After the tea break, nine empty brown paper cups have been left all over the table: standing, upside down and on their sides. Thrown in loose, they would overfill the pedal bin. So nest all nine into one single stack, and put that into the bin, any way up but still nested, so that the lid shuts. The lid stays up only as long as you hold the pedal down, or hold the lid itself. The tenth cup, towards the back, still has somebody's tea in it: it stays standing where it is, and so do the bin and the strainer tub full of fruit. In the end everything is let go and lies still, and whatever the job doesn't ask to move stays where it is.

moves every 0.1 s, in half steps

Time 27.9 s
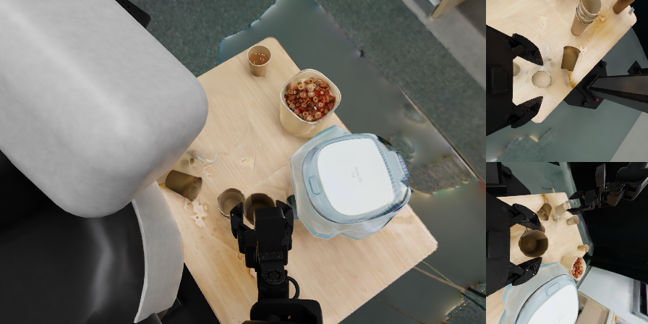C573 R508707295495567574600500506070e501636167 L441740344492593463402499520082e382625373

L505500497
L504500498
L504500498
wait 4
R477502514 L500516500
R451502529 L498530499
R428500540 L500540497
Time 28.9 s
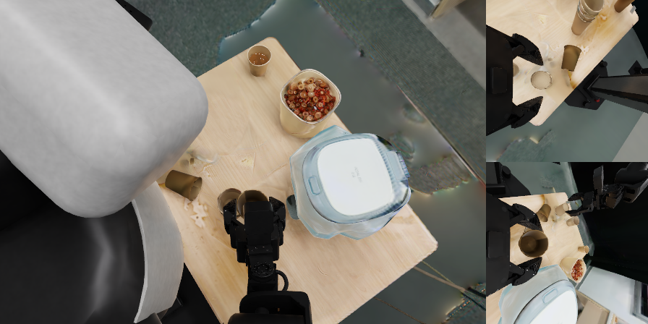C573 R503708298496568573600499506070e499639169 L442744344492593463402500521082e382628371

R425504541 L501542498
R440512533 L501538498500498500494
R455516524 L500532500500498500494
R480530511 L500516500500500500460
R488538505e481510507 L500504500500500500462
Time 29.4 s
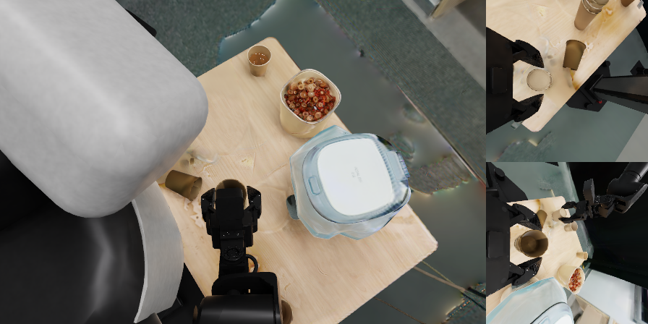C573 R492712304496567574600499506070e494646175 L442751344492593463402500520064e385633369

R496554502e481510507 L500500500500500500470
R494566500 L500500500500500500486
R495572496 L500500500500500500485
R497568497 L500500500500500500485
R497550497
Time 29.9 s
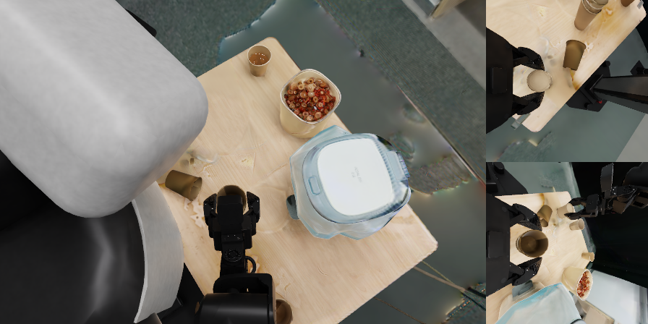C573 R492727304496567574600499506070e491648177 L442751344492593463402500520056e384632369

R497534500
R499514502502500501518 L501470498500500497490
R499504502502500501518 L504442498
R498476490502500501515 L525410495493504481490
R499452480500500503507 L543394490489506464490
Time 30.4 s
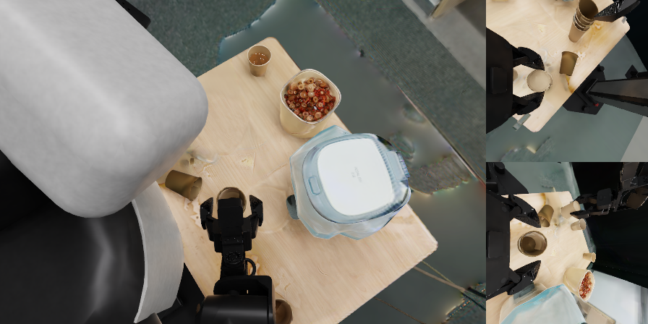C573 R492727303495567574600500506086e491648177 L446738342502591459403511520056e381624373

R508426488504506517506 L557390489484508449490
R515410498508510531505e493480475 L565394480480510440490e489420531
R531412516510514549500e485498495 L567398481479510439490e497438521
R538422533514518563500 L571398479480510438490
R550424543517522565500 L571400482480510438490
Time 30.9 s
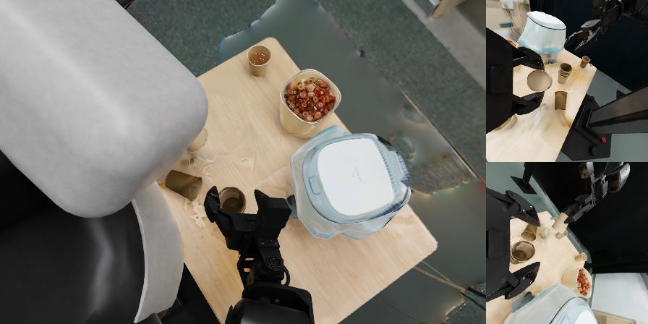C573 R495707306477555581591541498091e489647176 L465711335545568442427565520056e379608379

R551428542514522566500 L571400479480510438490
R551426542513522567500 L574400482480508438490
R551424545516522567500 L580398482479508436490
R550426543516522567500 L582398482479508436490e503590463
R548428542515522568500e480540581 L587396483477506435490e517600459
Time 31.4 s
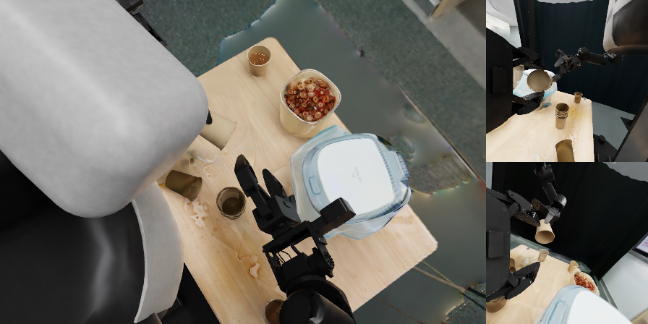C573 R504688316466526590549587493091e487656190 L483685329565522427475597508056e380619375

R551428542515522568500e480536581 L576410489481504446490
R550426543515522568500 L560430492487504457490
R541444533512518556500 L531464495493502478490
R533456526512514545500 L511488499497500492490
R518480513506508524500e510500498
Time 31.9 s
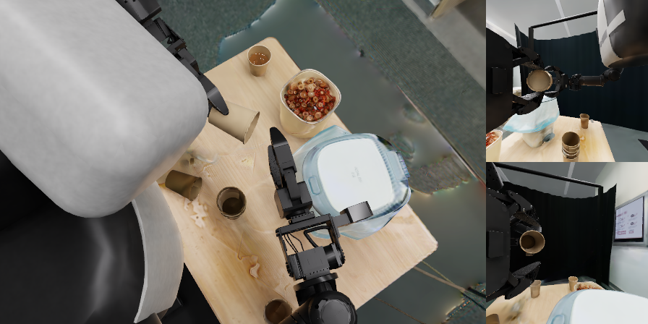C573 R512673324473501596502600500091e482661204 L493673327566500425500600500056e384630371

R509494505502502507500e514496483
R496502499
hold
hold
hold
R485500508
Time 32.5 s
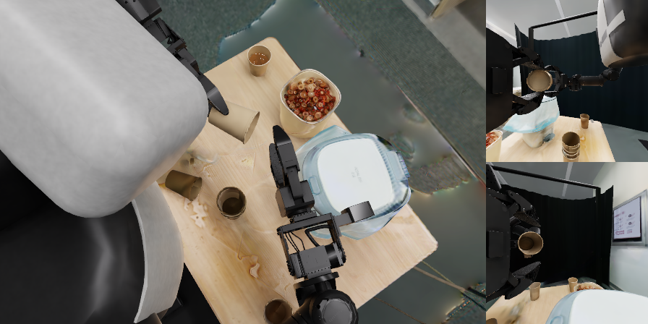C573 R513673325473500596500600500091e484661203 L493673327566500425501600500056e384630371

R469500518
R455500524500502500500
R451498526e484494478
R457498519500500500492e502492470
R460502510498496499492
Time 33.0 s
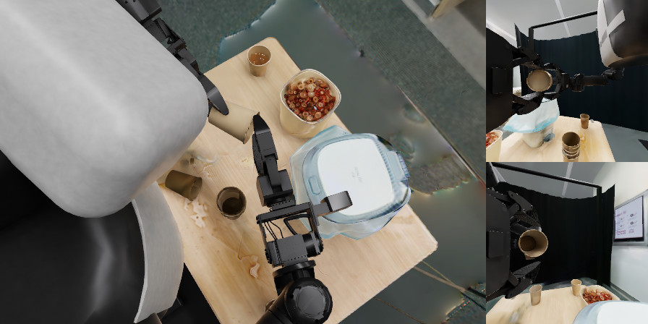C573 R503673330474500597501600500089e481660200 L493673327566500425501600500056e384630371

R481500507500498500467
R495500503500500500471
R500500500500500500478e520494480
R500500500500500500488e525492477
R500500500500500500488 L500498497500500500527
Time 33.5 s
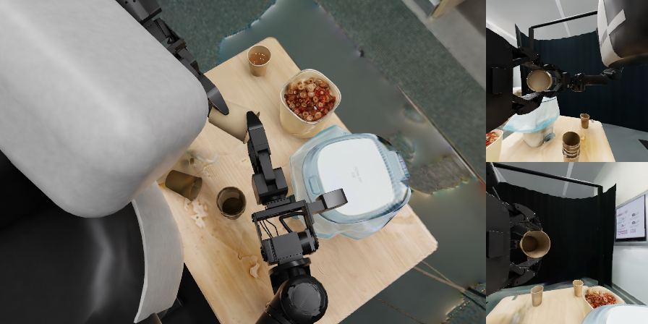C573 R502673331474500597500600500070e483660198 L493673327566500425500600500057e384630371

R500500500500500500488 L498498499500500500528
L479500509500500500523
L460502521502500501510
R503512487496496483490e531488474 L441504531
R504522474494492468490e541484465 L430502535
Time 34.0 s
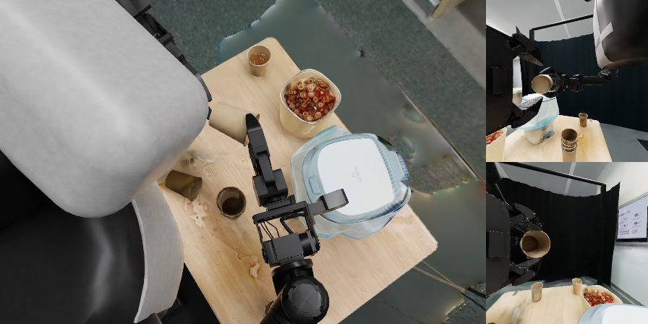C573 R502675329472504596508600498070e485658195 L485673332566499425501600499082e381624373

R507534458489486448490 L444530536500496521511
R506540450487482436490 L464556535499490541510
R510542445487480430490 L468586549497484561509
R512540444487480430490 L460604558498482575500
R507540443487480430490 L453612563499480581500
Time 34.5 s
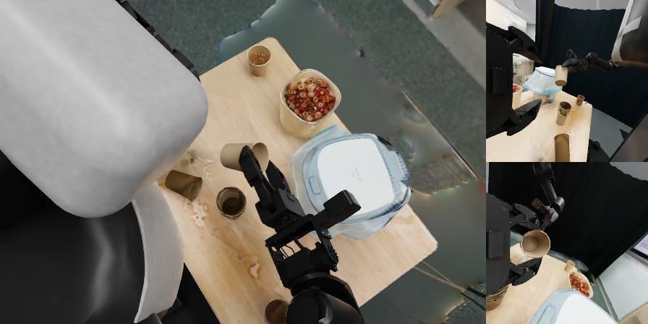C573 R505687316470534589563577492070e496651183 L476691343568530433455589494093e379616376

R502542443488480431490 L455610564497480580500
R499544443487478433490 L452610561497480580500
R497544442484478433490 L455608561497480580500
R499542443485480432490e512454455 L455608561497480580500
R496542444486480434490e510456458 L459606560496478578500
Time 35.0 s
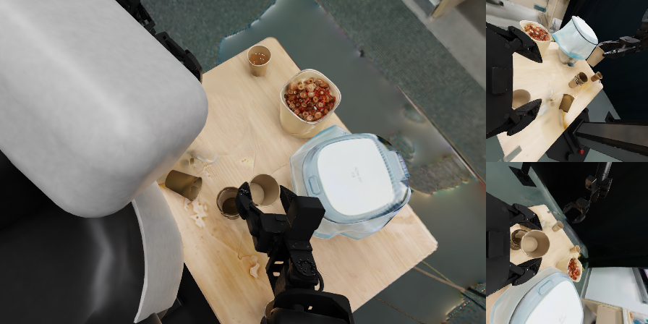C573 R509699301487561578597523498070e502640171 L464719359542570443409536479093e383617378

R491536452488482450490 L465602552495480570500
R490528462492484461490 L473598546497482561500
R490516481496492480490 L488582529498488538500
R485506493 L501562514498494517500e536564473
R494500500 L500536506499498507500e520540480
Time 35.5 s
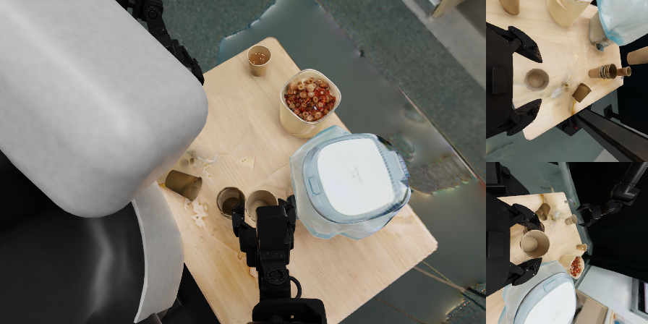C573 R509704295496567574600500505070e504634167 L458739367518581444405500469093e391631374

R496498499 L506510502
R496498499 L503498505
R497500500
R497500500
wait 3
R474500515 L499516502
R448502526 L496534502
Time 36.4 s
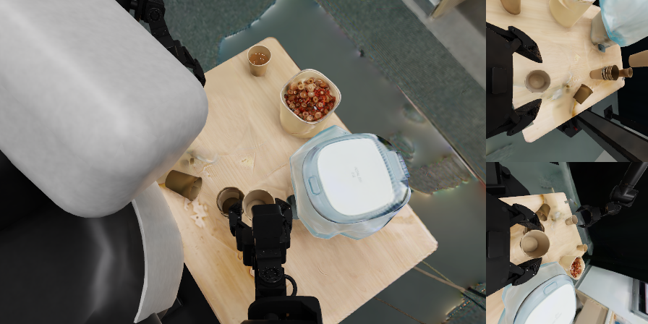C573 R506704297496567574600500505070e503636168 L458741368518581444405500469093e393634372

R429502536 L497538497498498499492
R427506538 L500532497498498499492
R443514530 L501518498500500500467
R459520523 L501506498500500500470
R482534511 L501500498500500500478
